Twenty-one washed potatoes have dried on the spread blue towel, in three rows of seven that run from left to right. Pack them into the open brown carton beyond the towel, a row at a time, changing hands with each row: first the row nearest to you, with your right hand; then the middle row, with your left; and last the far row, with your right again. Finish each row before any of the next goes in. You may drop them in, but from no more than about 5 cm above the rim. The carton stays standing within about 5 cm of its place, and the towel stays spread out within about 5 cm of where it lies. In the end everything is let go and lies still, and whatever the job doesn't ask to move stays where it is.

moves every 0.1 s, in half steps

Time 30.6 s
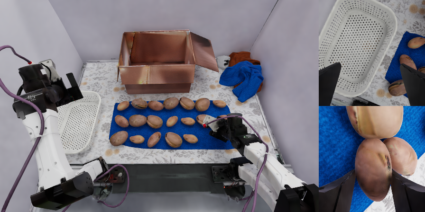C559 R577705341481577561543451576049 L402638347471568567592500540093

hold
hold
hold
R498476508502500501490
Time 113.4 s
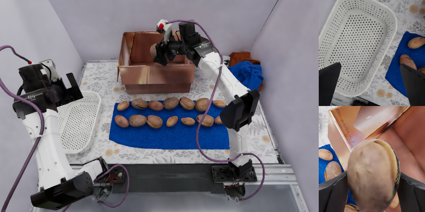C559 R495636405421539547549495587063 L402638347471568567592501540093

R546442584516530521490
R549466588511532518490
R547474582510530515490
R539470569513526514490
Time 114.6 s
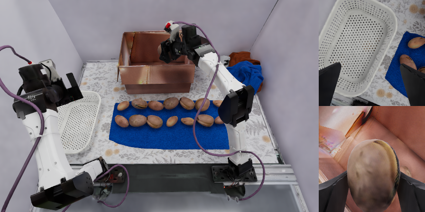C559 R503647419432543559567504574063 L402638347471568567592501540093

R520466537516510509490
R519462536516510509490
R516460532518508508522
R514454531518506508522
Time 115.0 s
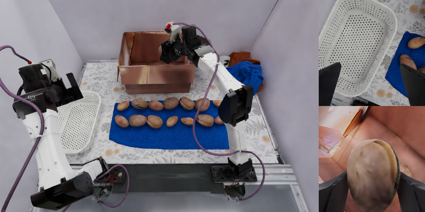C559 R503649420433543560568505573073 L402638347471568567592501540093

R514452529520506509521
R516456525517506507500
R518462522513506505500
R518468517511506504500
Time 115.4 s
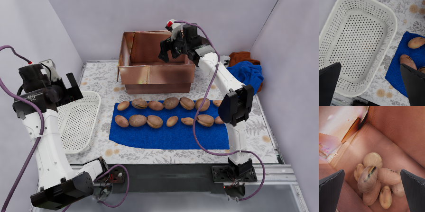C559 R504646422432539563569503572084 L402638347471568567592501540093

R513474510507504504500
R505480503
R500484496
R499488495
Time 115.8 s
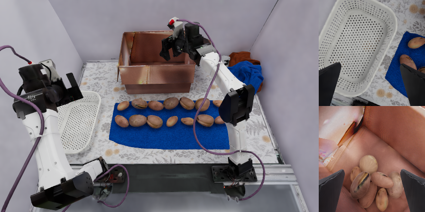C559 R505644424433536565570502571084 L402638347471568567592501540093

R500490493
R500490493
R500490493
R499492495
R499496495
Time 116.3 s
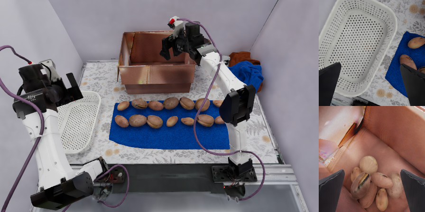C559 R506643424433536565570502571084 L402638347471568567592501540093

R498502496
R499506497
R498506499
R498506499
R498506499
R498506499
R498506499
R498506499
R498504499
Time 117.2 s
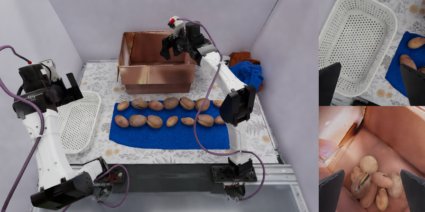C559 R506643423433536565570502571084 L402638347471568567592501540093

R498504499
hold
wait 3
R524496486497506498500 L520522502497494494487
R551490472490514497500 L539544504494488490487
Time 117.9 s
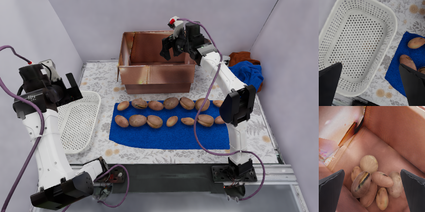C559 R506644422433537565570502571084 L403639347471569566592500540085

R558486467490516497500 L545554505493486489490
R576470463492522498500 L546560504493480489500
R589464466494524499500 L542556503497472489500
R594478464490526497500 L542556503499470490500
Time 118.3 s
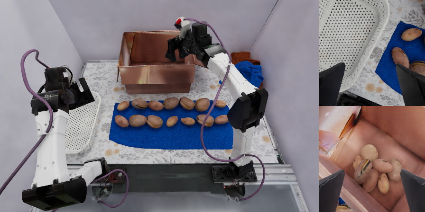C559 R515640415438541567575505566084 L413650347473575560590498543080

R596488461489528496500 L546558504499470490500
R595496460487528495500 L543558506501468491500
R590504459487528495500 L540558507501468491500
R592502460487528495500 L541562505500466493500
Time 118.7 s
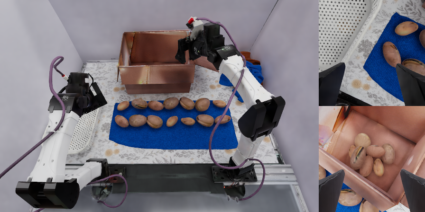C559 R527637408447545572582507557084 L423659347472578556586495551080

R593504459487530495500 L543564506500466493500
R590506459487528495500 L542566508499468495500
R592508456487528495500 L542570508499466495500
R592510456489528496500 L541570505500466496500
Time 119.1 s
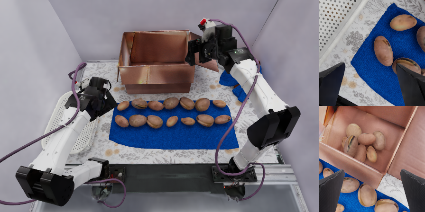C559 R539635401456549575588508547084 L432669348470581550581494559080

R589514457488528497500 L539568504502466497500
R589512454488528497500 L537568503502466497500
R589512454489530496500 L535566504504466498500
R585514456487528495500 L533562503503468499500
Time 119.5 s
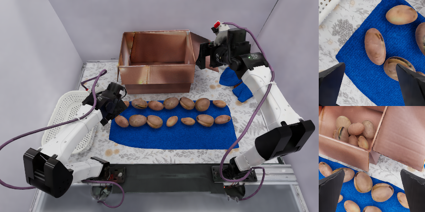C559 R550634393465552578593509536084 L440680348467582546574492567080

R587518453487528495500 L527562502504468500500
R590518452487530495500 L522560501503468502500
R584524454487528495500 L516556500503470502500
R586522450487530495500 L504538500502476504500
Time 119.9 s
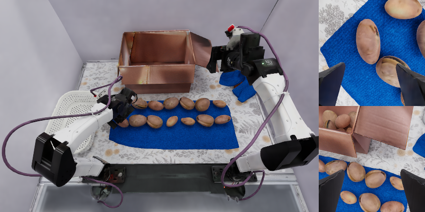C559 R562633385475555580597509524084 L446688348464583542566491575080

R586520450487530495500 L494520499504484505500
R582524453486528497500 L485508498503488506500
R583524451486530497500 L482506495502492508500
R584526449484530496500 L482506492499494509500
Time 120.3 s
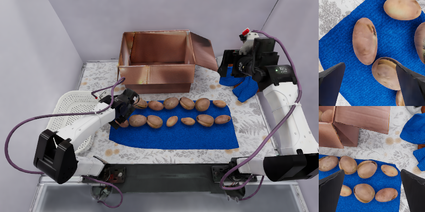C559 R573633377486557581599509511084 L447689349463583542562489577080

R580526449484528496500 L482506492499496509500
R583526448485530494500 L484506491498496508500
R583528444484530496500 L488504493499498506500
R579528446484530496500 L494500494
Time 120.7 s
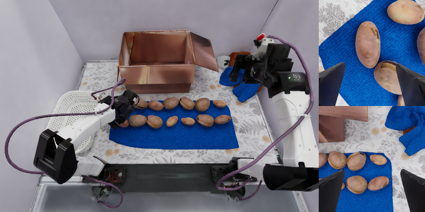C559 R584633368497560580600508498084 L445690349460581542561490578080

R580526445484530496500 L497502494
R579526442484530496500 L499500495
R576528444484530496500 L499500495
R574528443482528495500 L498502496
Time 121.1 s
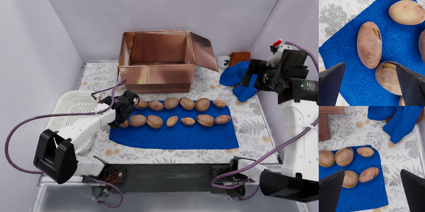C559 R594633361508562578599507485084 L445690348459581542561491578080

R568528449482526495500 L499500497
R563528455484524496500
R550528464485518494500
R543526469487514495500
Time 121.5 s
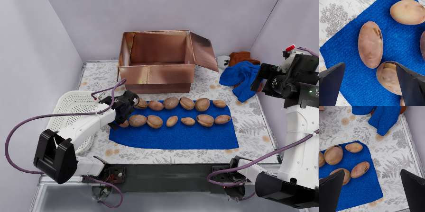C559 R602633353518564575596505472084 L445690348459581541561491579080

R537524475487512495500
R536524477487512495500
R532522481489510496500
R530522485489510496500
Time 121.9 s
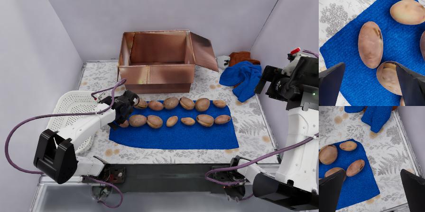C559 R606634350522565573594504467084 L445690348459581541561491579080

R530522485489510496500
R527522485488510497500
R530522485488510497500
R525520489490508497500
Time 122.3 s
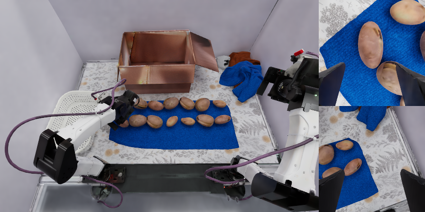C559 R608634348525566571593503464084 L445690348459581541561491579080

R520518493490504497500
R514518496490502497500
R515518497490502497500
R514518499492502498500
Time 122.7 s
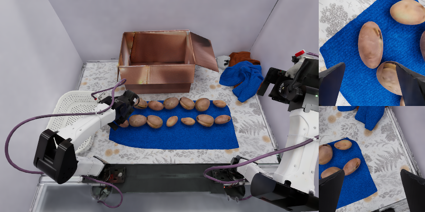C559 R608634347526566571593503463084 L445690348459581541561491579080

R514518499492502498500
R512518500492502498500
R509514501494502499500
R505510503
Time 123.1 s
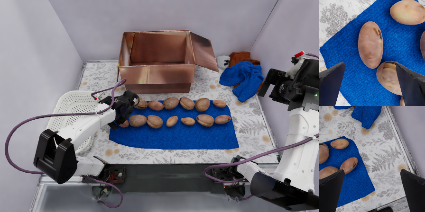C559 R610636347527567569593501463084 L445690348459581541561491579080

R503506502
hold
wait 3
L499524506498494499500
L495550513498490499500
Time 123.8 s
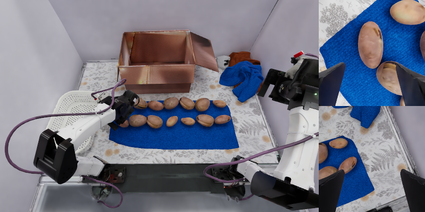C559 R610636347527568568593500462084 L444691348458581541561492579080

L490570517498490499500
L489582524500492500500
L490570529504492498500
L494558534507496495500
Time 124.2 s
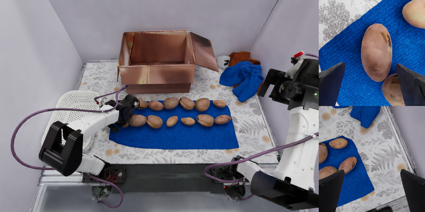C559 R610636347527568568593500462084 L442701348456582537559495581080

L497546533507498495500
L496540528506498497500
L499528522
L500518516
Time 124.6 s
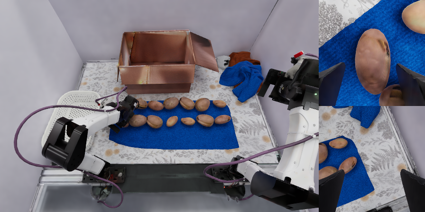C559 R610636347527568568593500462084 L442706351457581539559492581080

L499512513
L497510510
L496510507500498500460
L495510504498498499460
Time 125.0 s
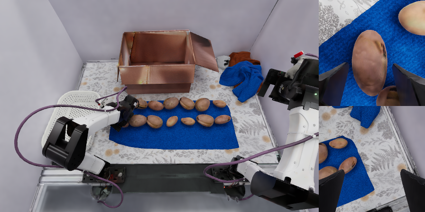C559 R610636347527568568593500462084 L442706352457581540559491580059

L496510502498498499460
L498508503500498500460
L498506503500498500460
L499506502500498500460
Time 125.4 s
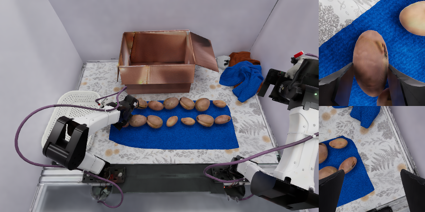C559 R610636347527568568593500462084 L442707352457581540559492580049

L498484508502504501490
L497462512503508502490
L500424523507516504490
L502388536512520507490
L510352552518526508490
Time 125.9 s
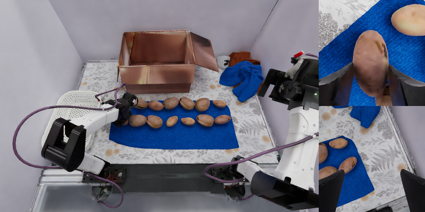C559 R610636347527568568593500462084 L442700355459581543564492576049

L514334561523530508490
L511336562521530512490
L510344559517530514490
L509348561517530514490
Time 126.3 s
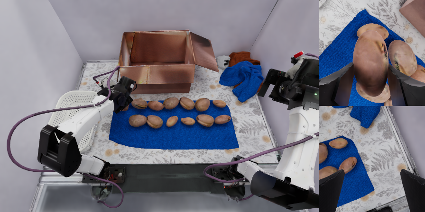C559 R610636347527568568593500462084 L446678366465574557575485565049

L512350564519530515490
L514358568518530517490
L518364573516532516490
L522368577517532514490
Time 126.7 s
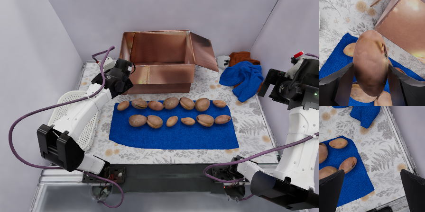C559 R610636347527568568593500462084 L449659378470567568584485552049

L525366581520534514490
L530370589521534512490
L533372595523536513490
L539384605523538513490
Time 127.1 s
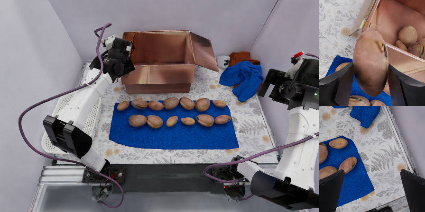C559 R610636347527568568593500462084 L453643393477559577592486538049

L541392609524540514490
L542416603522540515490
L545434595521538512490
L543444582520536509490
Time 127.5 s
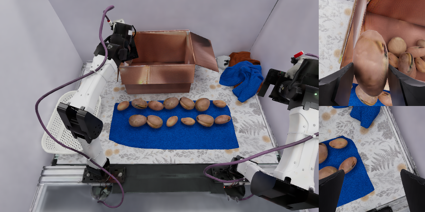C559 R610636347527568568593500462084 L458637407485556582597492523049

L545460574519532506490
L543468566519528506490
L542472556519524504490
L536464546521520500490
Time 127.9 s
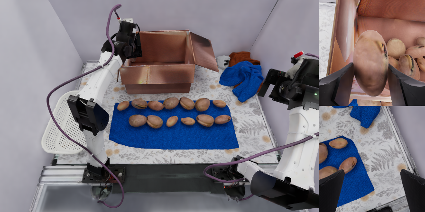C559 R610636347527568568593500462084 L463643417493557582600499509049

L534458538520516498490
L530450531521514496490
L527448529521512496490
L526450527522510494490
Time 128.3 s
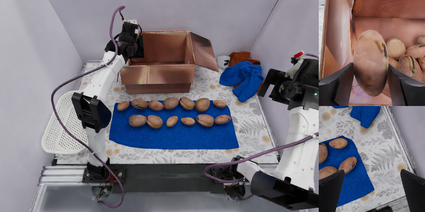C559 R610636347527568568593500462084 L465646420496558581600501504049

L526452524519508495490
L526452524520508493490
L526454524519508495490
L527456522519508495490
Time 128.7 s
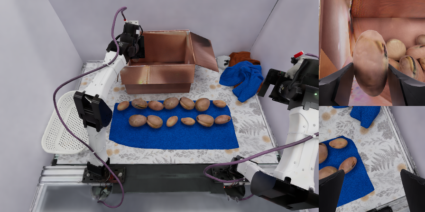C559 R610636347527568568593500462084 L466648421497558581600503502049

L526452519520508493490
L525446517520506493522
L523442516521506491522
L521444512518504492520
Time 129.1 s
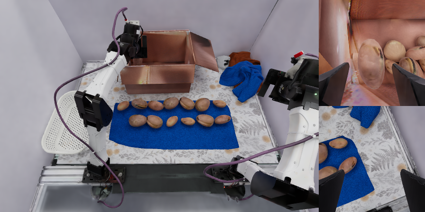C559 R610636347527568568593500462084 L466648423497557582600503501068

L520448509518504492500
L519450506516504493500
L518456505513504494500
L512464503510504494500
